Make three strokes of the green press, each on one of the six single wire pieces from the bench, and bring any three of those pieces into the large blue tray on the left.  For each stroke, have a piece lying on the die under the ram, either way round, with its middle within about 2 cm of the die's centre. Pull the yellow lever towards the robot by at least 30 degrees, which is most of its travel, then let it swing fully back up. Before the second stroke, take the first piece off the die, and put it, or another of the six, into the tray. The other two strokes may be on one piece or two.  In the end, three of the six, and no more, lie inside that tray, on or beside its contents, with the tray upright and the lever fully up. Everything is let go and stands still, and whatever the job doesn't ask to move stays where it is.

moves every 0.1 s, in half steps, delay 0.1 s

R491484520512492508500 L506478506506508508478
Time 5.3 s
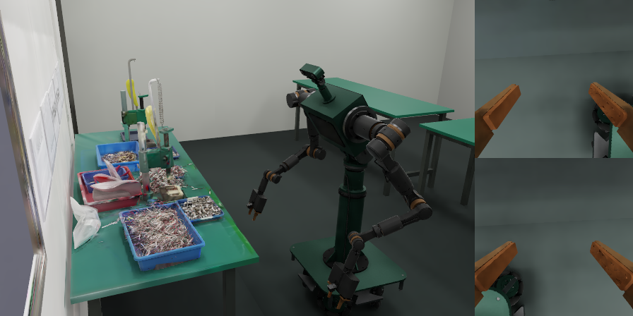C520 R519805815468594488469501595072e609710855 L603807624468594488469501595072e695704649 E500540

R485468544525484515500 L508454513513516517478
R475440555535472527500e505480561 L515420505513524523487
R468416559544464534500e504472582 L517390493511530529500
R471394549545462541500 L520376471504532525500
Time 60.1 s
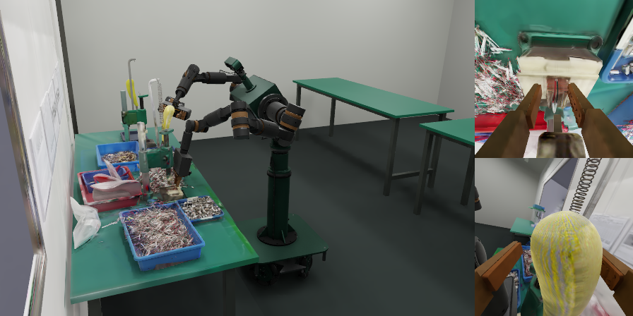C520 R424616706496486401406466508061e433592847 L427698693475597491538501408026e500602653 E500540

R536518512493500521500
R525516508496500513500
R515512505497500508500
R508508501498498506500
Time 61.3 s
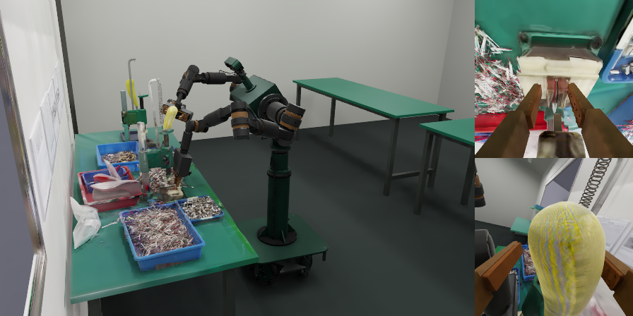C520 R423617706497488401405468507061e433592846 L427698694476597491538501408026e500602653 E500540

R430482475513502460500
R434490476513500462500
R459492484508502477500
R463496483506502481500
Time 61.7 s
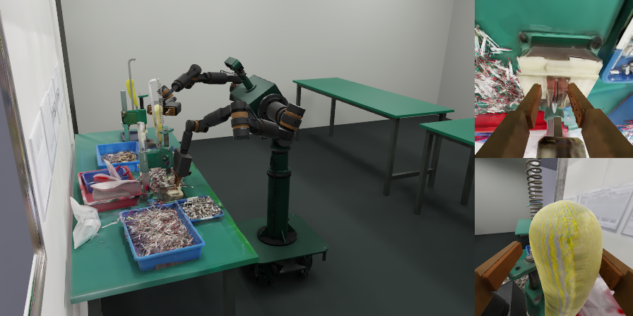C520 R409615702493499400400496507061e436591843 L427698693476597491538501408026e500602653 E500540

R452504480510498470500
R461504483510500478500
R472504489506502487500
R489500494502500494500
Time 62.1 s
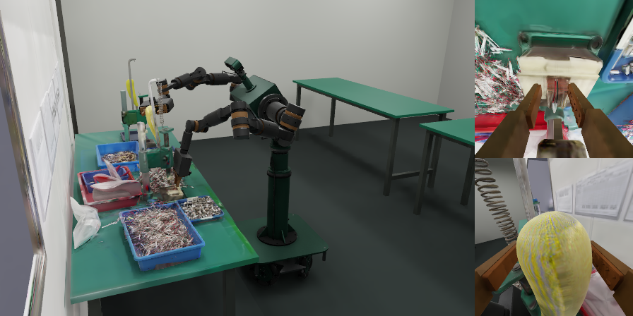C520 R401614698494506400401513507061e443594836 L427698694475597491538501408026e500602653 E500540

hold
hold
hold
hold
L504500499500500500487
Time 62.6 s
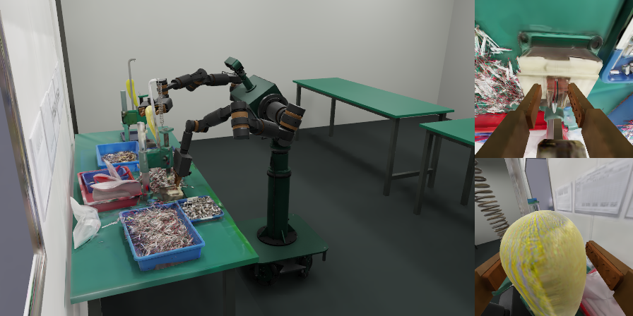C520 R400615698494507400401515507061e444595835 L427698694476597491538501408026e500602653 E500540

L509500499500500500487
L507502498500500500492
L503502497
L503504499
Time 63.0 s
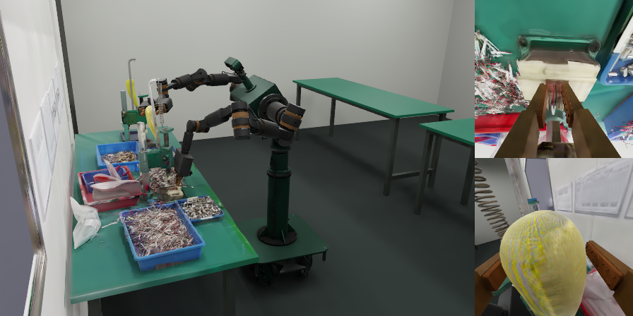C520 R400615698494507400401515507061e444595835 L428698694476597491538501407014e501602653 E500540

L500508500
L501508498
L503506499
L502504501500498500487
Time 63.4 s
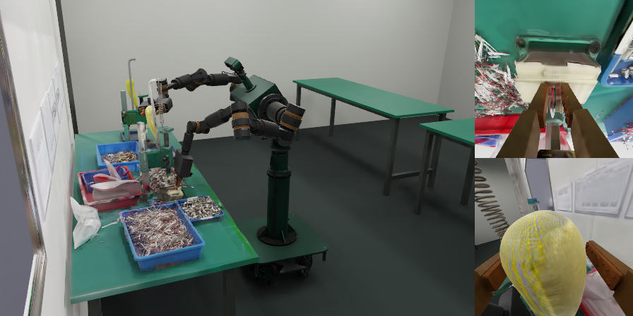C520 R400615698494507400401515507061e444595835 L428699693475597491538501407013e501602653 E500540

L500502500500500500487
hold
hold
hold
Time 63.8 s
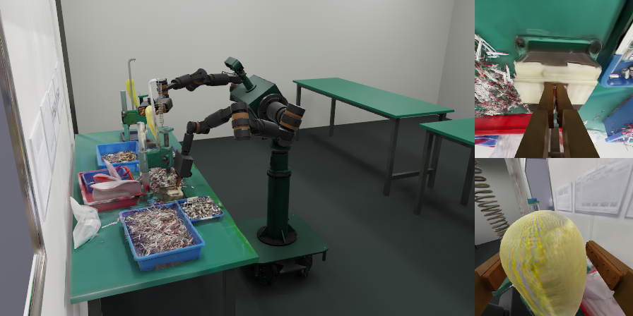C520 R400615698494507400401515507061e444595835 L428699693475596491538501408002e501602653 E500540

hold
L508490503
L513482504
L536480512
L558482517
L553478511
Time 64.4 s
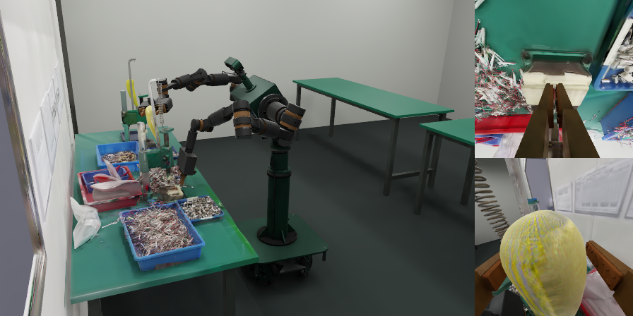C520 R400615698494507400401515507061e444595835 L433697695476597491538500408002e502601652 E500540

L544474506
L522484503
L504496499
hold
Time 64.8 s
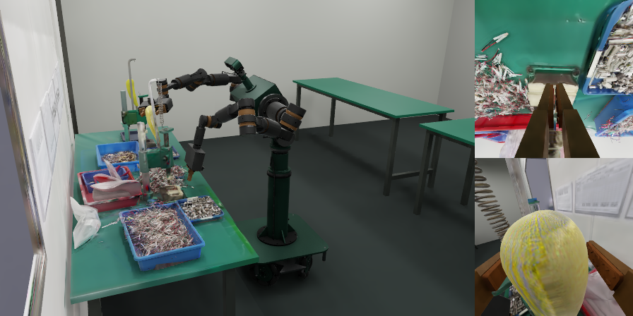C520 R401615698494507400401515507061e444595834 L442693697476597491538500407002e507598649 E500540

hold
R500502500500500500511 L508490477498498499499
R500502500500500500511 L515480456498496499499
R501498528500500500505 L516470427499494502499
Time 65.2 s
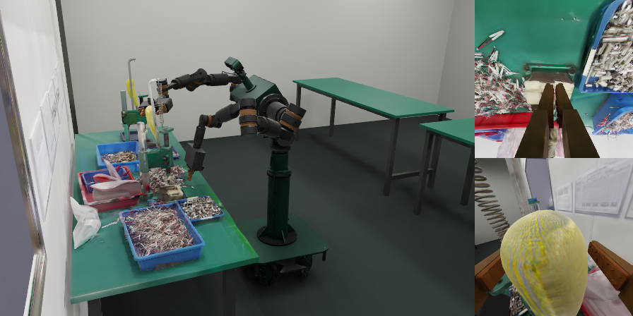C520 R401615698494507400401514507069e443594836 L442691694476597490539500408002e510598647 E500540

R504496556 L520466403499492502499
R502492581 L510472387499490502499
R498494594 L497482383499492502499
R505496597 L489492382499492502499
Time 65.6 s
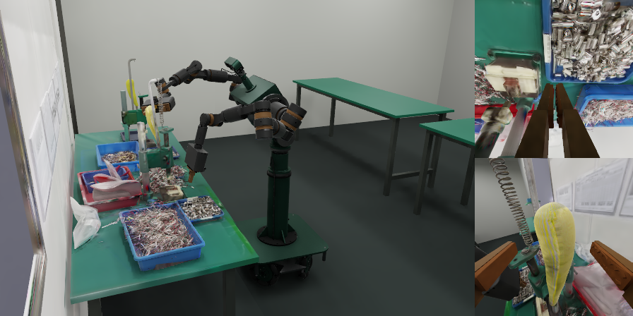C520 R402615710495507400401514506072e435585849 L445686672476596488543499410002e524598639 E500540

R500494599 L483496382501492503499
R501492585 L481500380501490503499
R498492569 L481500380499490502499
R498496537 L483498382498492499499
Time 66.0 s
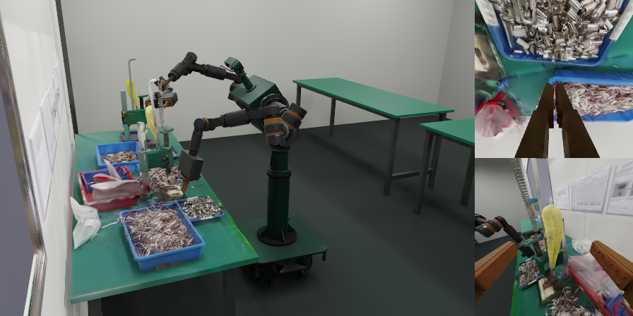C520 R402614728494507400401515507072e428577866 L442685649475596486548500412002e532602634 E500540

R497498509 L481498382500492500499
L480500384499492502499
L483502380499490502499
L485516396500492500499
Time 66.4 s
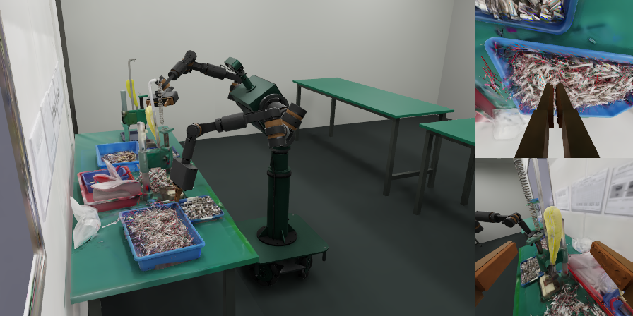C520 R403613732495507400401515506072e427575871 L438684620475596484553500415002e531604633 E500540

L486528409497494501499
L492546436
L496558463
L500548481
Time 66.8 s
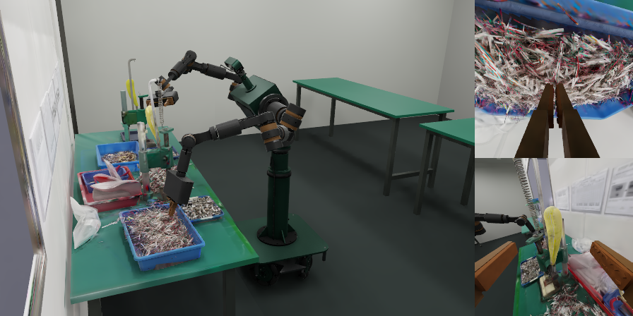C520 R403613732494507400401515507072e427575871 L435691603475595482556500417002e527608634 E500540

L502536494
L501518498
L500506500
hold
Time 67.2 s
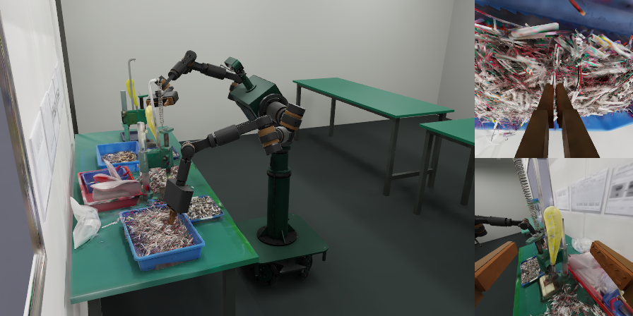C520 R403613732494507400401515507072e427575871 L435698602475595482556499417002e525612634 E500540

hold
hold
L500500500500500500521
L500500500500500500521
L500500500500500500514
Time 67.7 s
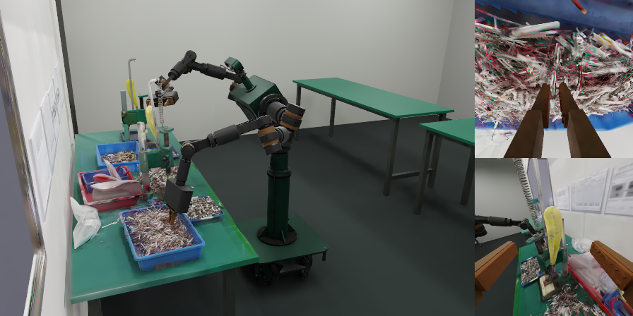C520 R403613732494507400401515507072e427575871 L435698602475595482556499417008e525612634 E500540

hold
hold
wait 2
L503472505
L504446512
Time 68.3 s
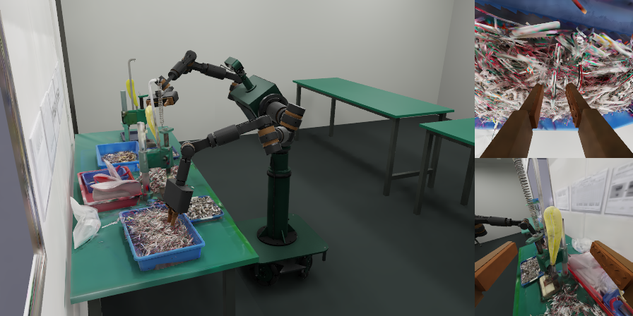C520 R403613732494507400401515507072e427575871 L435698602475595482556499417022e525612634 E500540

L514436547503484499522
L524436578504466499522
L529462603505452497513
L534488617506442496500
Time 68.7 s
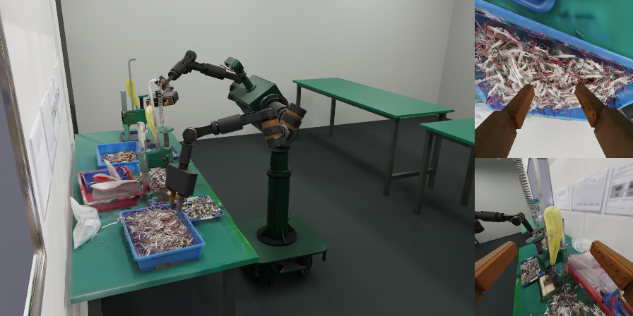C520 R403613732495507400401515507072e427575871 L439685615480596481571501430043e529603635 E500540

L537500622506440496500
L539500623506440496500
L539500623505440497500
L535500620505438497500
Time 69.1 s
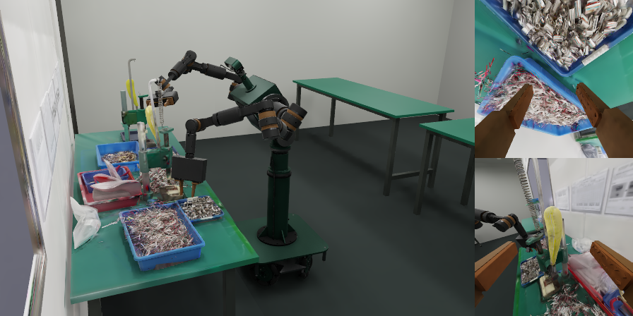C520 R403613732495507400401515506072e427575871 L448685641493598480596501472044e525596638 E500540

L537502620507440498500
L535502620506440500500
L529502622506438500500
L520504623506436502500
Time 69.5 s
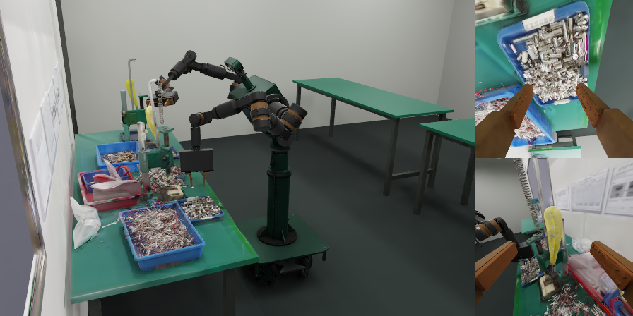C520 R403613732495507400401515506072e427575871 L456686668503599485598500522044e518590645 E500540

L503506623505438504500
L487508625506440502500
L473508622505440504500
L463510622504442506500
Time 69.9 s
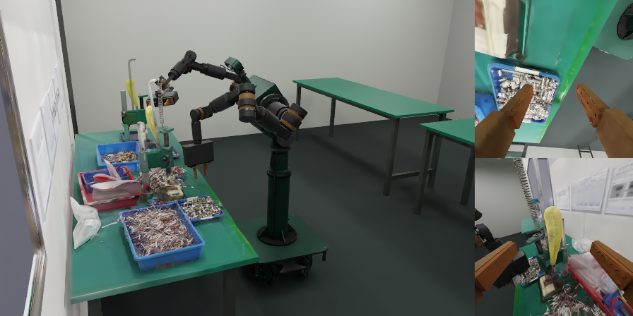C520 R403613732495507400401515506072e427575871 L456687695507599493575500566044e506584658 E500540

L460512619503442505500
L461514622503442503500
L462512618503442505500
L460512617500442506500
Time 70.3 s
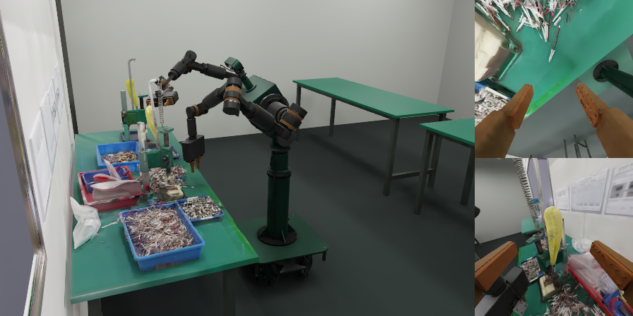C520 R403613732495507400401515506072e427575871 L447689722505600499537499593044e493582676 E500540

L460512619500442506500
L461512620500442506500
L461512620498442506500
L460514624498442506500
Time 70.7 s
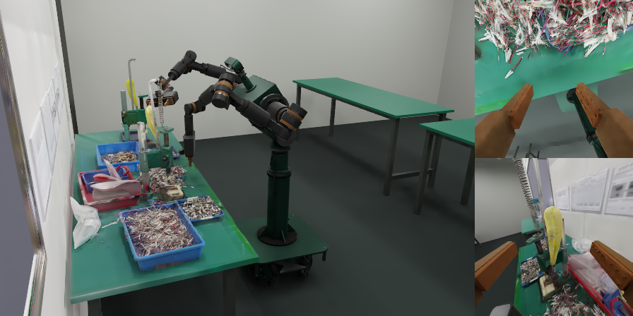C520 R403613732495507400401515506072e427575871 L438692748500600501490499600044e484582700 E500540

L461514620497442508500
L461514620496442507500
L461512614496446505500
L465512609496450505500
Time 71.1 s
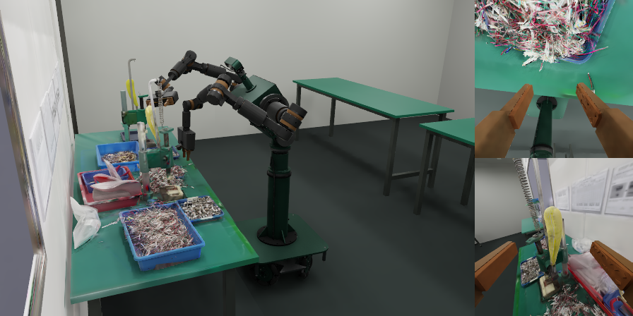C520 R403613732495507400401515506072e427575871 L429694774495600498447499585044e481588726 E500540

L474510588496460505500
L480508571497470503500
L490506537497484501500
L498504512
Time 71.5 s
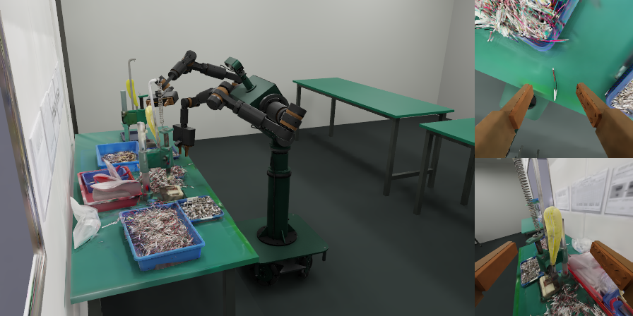C520 R403613732494507400401515507072e427575871 L423696791494600494425499567044e481598745 E500540

hold
hold
L497516495500492500477
L497534491500484500477
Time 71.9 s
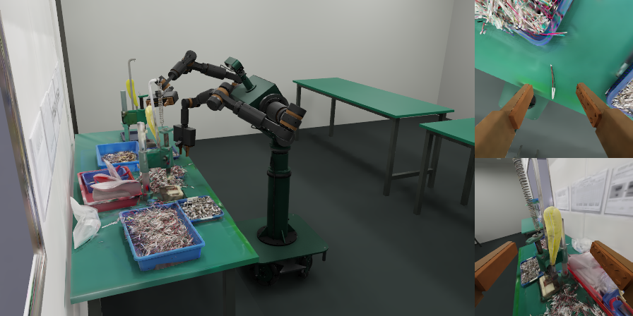C520 R403613733494507400401515507072e427575871 L423697792494600494424500565040e481600747 E500540

L498548489500480500485
L498556487500478500495
L502548494500486500500
L505538504
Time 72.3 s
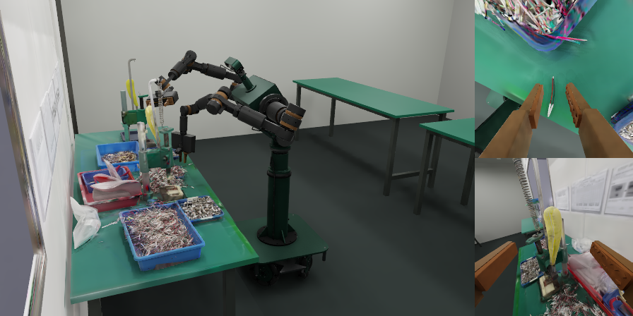C520 R403613733494507400401515507072e427575871 L422706789494600493415499553022e479605747 E500540

L503520503
L504506501
hold
hold
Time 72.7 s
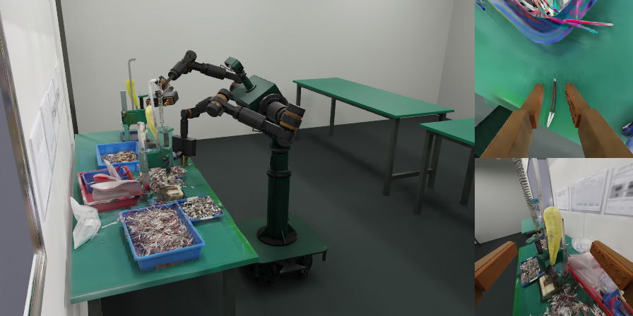C520 R403613733494507400401515507072e427575871 L423710790495600493415499553022e479607748 E500540

hold
L498502499
L500504500
hold
L500502500
L500504500
hold
L500504500
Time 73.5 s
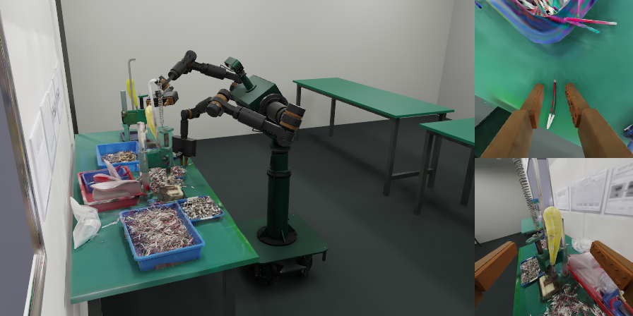C520 R403613733494507400401515507072e427575871 L423711790495600493415499553022e479608748 E500540

L500504500
hold
L500504500
L498506499
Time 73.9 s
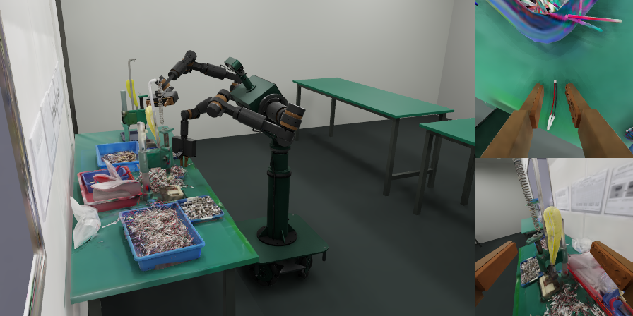C520 R403613733494507400401515507072e427575871 L423711790495600493415499553022e479608748 E500540

hold
L500502500
L500504500
hold
